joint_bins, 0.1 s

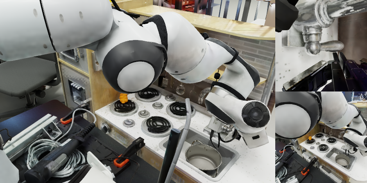R joints -27 84 12 -52 69 152 -11, 803 -229 58, 69 32 -65, 67 6 74, 8. Camera -10 -490 650, 60 62 -51, 72 -70 0

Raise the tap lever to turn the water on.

128 126 130 124 130 130 125 23
